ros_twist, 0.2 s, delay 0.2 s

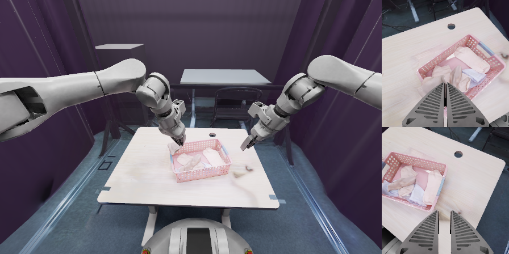R 425 -223 173, 30 23 -92, 50 -87 -5, 27. L 438 77 182, 37 -18 -91, -44 -90 -1, 2. Base. Camera -120 25 641, 84 1 -55, 1 -100 0

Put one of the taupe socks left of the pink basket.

right_twist: {linear: {x: 0.035, y: 0.066, z: -0.004}, angular: {x: -0.07, y: -0.10, z: -0.11}}
right_gripper: {position: 0.028}
left_twist: {linear: {x: -0.004, y: 0.065, z: 0.010}, angular: {x: -0.06, y: -0.04, z: -0.46}}
left_gripper: {position: 0.000}
cmd_vel: {linear: {x: 0.001, y: -0.002}, angular: {z: 0.00}}
